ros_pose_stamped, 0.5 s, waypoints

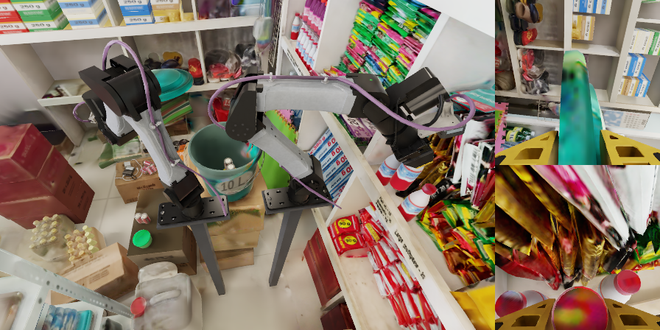R -56 -414 227, -16 -75 -64, -98 21 0, 27. L 398 367 178, 100 -3 -7, 7 9 99, 23. Camera -373 54 638, 64 -10 -76, -15 -99 0
right_pose: {position: {x: -0.0557, y: -0.4140, z: 0.2275}, orientation: {x: 0.570, y: -0.705, z: 0.265, w: 0.329}}
right_gripper: {position: 0.0273}
left_pose: {position: {x: 0.3975, y: 0.3671, z: 0.1776}, orientation: {x: 0.502, y: 0.531, z: 0.452, w: 0.511}}
left_gripper: {position: 0.0234}

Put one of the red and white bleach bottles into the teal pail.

right_pose: {position: {x: -0.0073, y: -0.3504, z: 0.2360}, orientation: {x: 0.624, y: -0.666, z: 0.283, w: 0.295}}
right_gripper: {position: 0.0000}
left_pose: {position: {x: 0.3977, y: 0.3671, z: 0.1777}, orientation: {x: 0.502, y: 0.532, z: 0.452, w: 0.511}}
left_gripper: {position: 0.0000}
